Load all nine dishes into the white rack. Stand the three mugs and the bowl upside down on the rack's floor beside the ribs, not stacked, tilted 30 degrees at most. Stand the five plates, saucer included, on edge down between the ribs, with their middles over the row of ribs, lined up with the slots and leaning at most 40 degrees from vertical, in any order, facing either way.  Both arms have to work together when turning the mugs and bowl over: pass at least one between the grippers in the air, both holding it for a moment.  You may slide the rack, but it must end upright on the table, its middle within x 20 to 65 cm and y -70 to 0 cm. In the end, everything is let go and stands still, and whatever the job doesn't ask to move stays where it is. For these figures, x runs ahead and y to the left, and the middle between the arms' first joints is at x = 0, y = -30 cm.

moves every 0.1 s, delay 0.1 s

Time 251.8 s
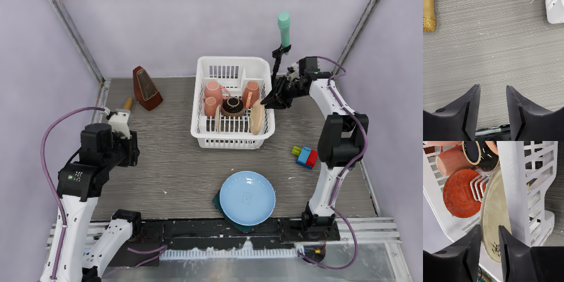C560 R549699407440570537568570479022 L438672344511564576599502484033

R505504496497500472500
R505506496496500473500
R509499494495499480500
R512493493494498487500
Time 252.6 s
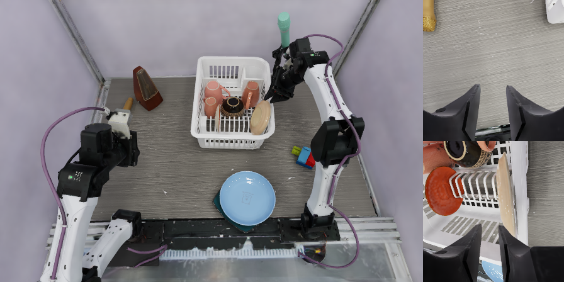C560 R552688404465586536588543482022 L438672344511564576599502484033

R487496448485499478500
R469503438485496475500
R460511431485494474505
R462511429489493473505
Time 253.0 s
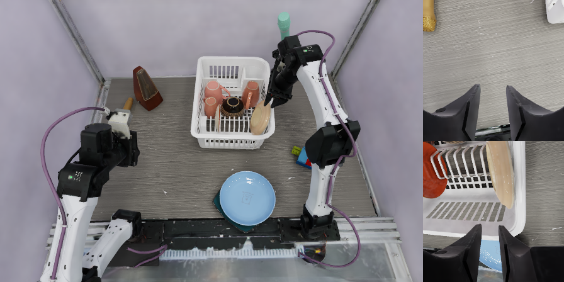C560 R547685392480595526596525484023 L438672344511564576599502484033

R467511430493493473507
R470512433497492473500
R470514435501491474506
R470515437504489474500
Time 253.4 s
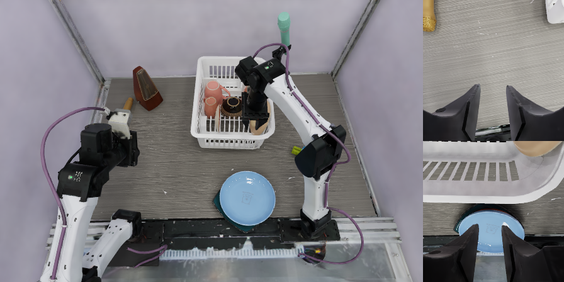C560 R531687369499598517600501500030 L438672344511564576599502484033

R471516437508488476505
R471515439512487478500
R473515439516486480505
R472514441520485484500
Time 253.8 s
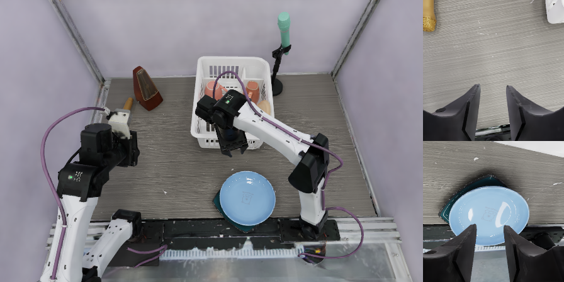C560 R516693344515595526594478525035 L438672344511564576599502484033

R472516442523484488500
R470517444526484492500
R467523445527483498500
R464529445527483503500
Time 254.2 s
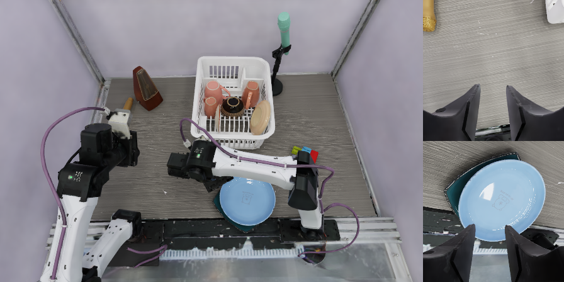C560 R506697324515589543584466542037 L438672344511564576599502484033

R480542458522486502500
R493549472518489500500
R508545495513496497500
R513533511510502498500
